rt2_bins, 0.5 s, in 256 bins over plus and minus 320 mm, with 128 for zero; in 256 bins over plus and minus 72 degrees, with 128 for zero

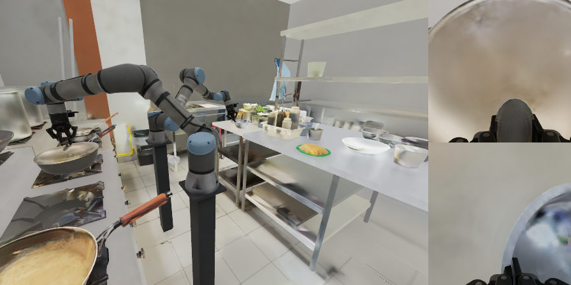R -783 -431 64, -19 35 -92, -46 79 40, 5. L 530 -245 119, 0 1 -100, -97 23 1, 35. Camera 327 997 461, -49 -81 -33, -85 52 1

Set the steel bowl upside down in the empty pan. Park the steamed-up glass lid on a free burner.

0 128 128 133 128 128 128 255 128 128 136 128 128 128 254
